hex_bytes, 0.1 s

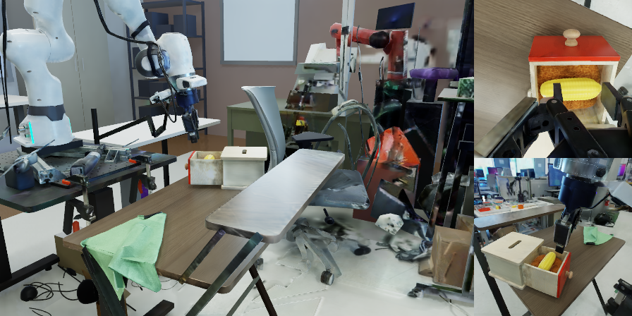R -144 263 1237, 16 99 -2, 5 1 100, 45. Camera 418, 0 26 97, 100 0 0

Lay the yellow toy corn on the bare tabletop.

7CF7FE8077FF8088007B9
